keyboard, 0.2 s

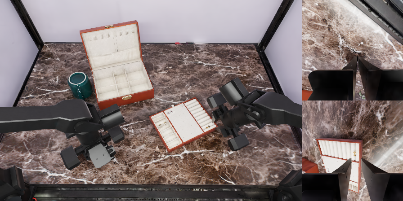R 231 650 353, -22 93 30, 39 37 -84, 19. L -174 665 254, 0 100 -1, -83 -1 -55, 1. Camera 721, 0 82 58, 100 0 0

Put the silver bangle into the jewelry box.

L> d8 r8 w18 q4 x1
